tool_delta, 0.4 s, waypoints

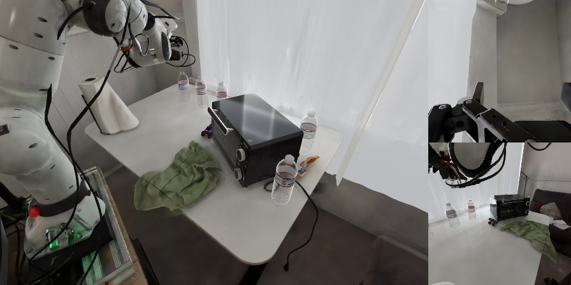R -249 278 1175, 3 49 87, -100 -1 4, 87. Camera 635, -4 62 78, 100 7 0

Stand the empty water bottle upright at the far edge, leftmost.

R513502486501506499499
